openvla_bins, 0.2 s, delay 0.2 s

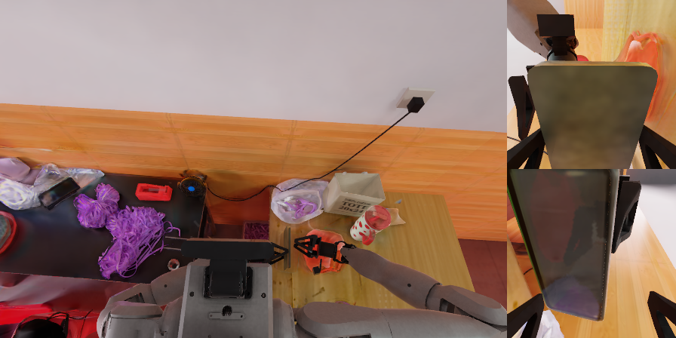R 179 306 1100, -97 -14 21, -11 -49 -87, 90. L 126 351 1108, 100 -2 10, -8 50 86, 79. Camera 1232, 2 -49 -87

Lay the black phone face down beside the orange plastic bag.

141 132 112 129 148 119 255 126 131 134 131 109 142 187
